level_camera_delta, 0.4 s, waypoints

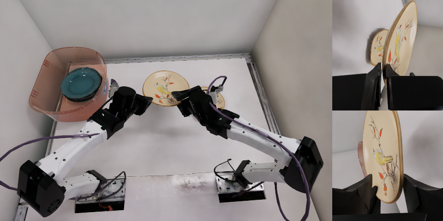R 50 694 449, -32 44 84, 32 88 -34, 48. L -71 699 444, 28 55 79, 36 -82 44, 5. Camera 940, 0 87 49, 100 0 0

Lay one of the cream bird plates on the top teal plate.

R502502498499500500502 L497493500503500498495
